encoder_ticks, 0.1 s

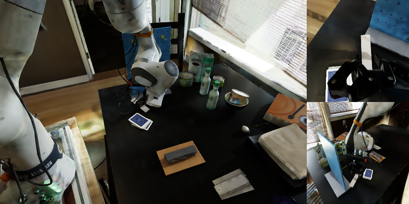R joints 8 36 10 -128 60 148 37, 445 226 27, -15 53 -84, 97 25 -1, 52. Camera 160 -400 626, 37 66 -65, 86 -51 -2
2134,2454,2159,594,2728,3734,2465,52

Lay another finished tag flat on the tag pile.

2134,2478,2169,611,2740,3753,2448,52
